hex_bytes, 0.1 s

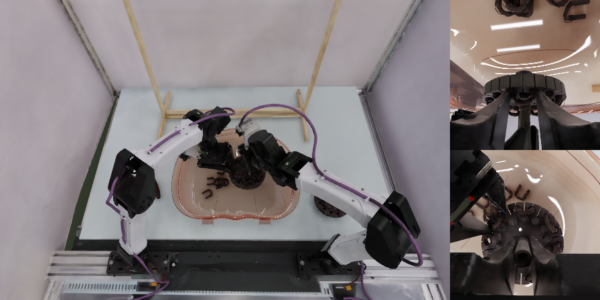R 44 803 447, -42 66 62, 84 3 54, 15. L -14 841 449, 21 98 -6, 18 2 98, 30. Camera 976, -3 85 52, 100 4 0

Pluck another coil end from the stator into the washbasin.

8057FE7FC807803805FFF8077FF8008008047F5FFF
